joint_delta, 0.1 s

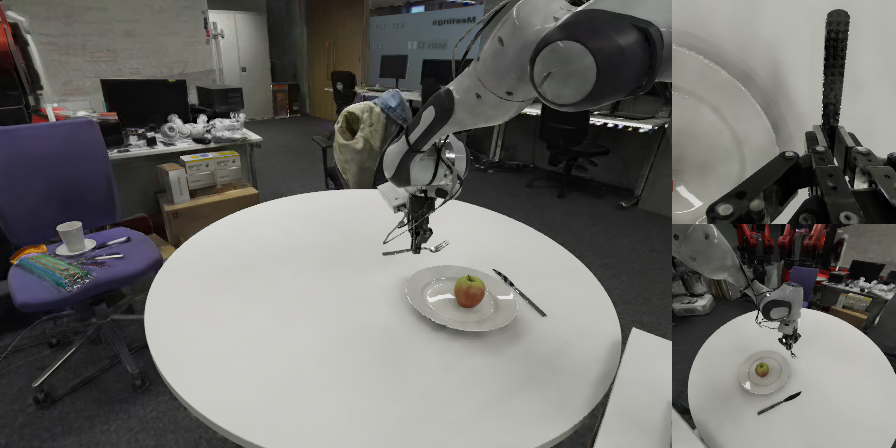R joints 5 45 -27 -98 29 138 89, 637 -220 70, 3 0 -100, 81 -59 2, 12. Camera 183 556 560, 63 -65 -43, -72 -69 -1

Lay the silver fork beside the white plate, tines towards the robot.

R466591454611554439758488
